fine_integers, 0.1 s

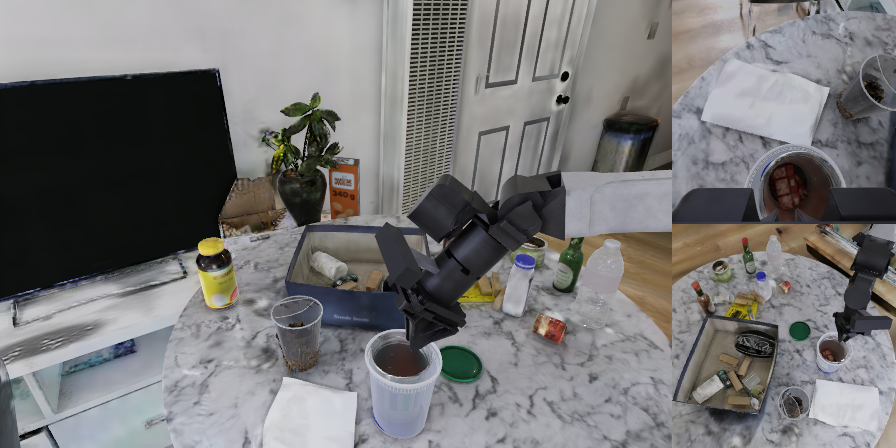R 499 241 179, 42 42 -81, 81 -57 13, 14. Camera 254 615 588, 66 -60 -45, -68 -73 -3
49920,24053,17915,-24879,-13498,-8921,1403

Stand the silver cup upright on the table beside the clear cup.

49459,24505,16213,-24704,-13877,-8370,1419
